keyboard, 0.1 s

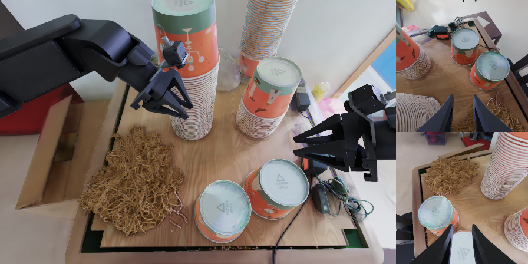R 185 285 144, -75 62 23, 29 1 96, 25. L -27 286 229, 71 67 -23, -31 0 -95, 25. Base. Camera 609, 0 85 52, 100 0 0

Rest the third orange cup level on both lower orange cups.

R> a7 r3 w7 i1 q1 j1 L> a12 r1 w2 q2 x1 B 0 0 0.1
